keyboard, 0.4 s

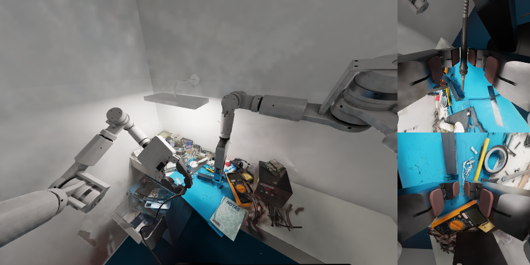R 119 560 436, 0 100 0, 42 0 91, 27. L -48 475 314, 73 49 -48, -65 71 -26, 25. Base. Camera 580, 0 50 87, 100 0 0

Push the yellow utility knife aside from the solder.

R> a2 f1 w2 e1 z2 L> x1
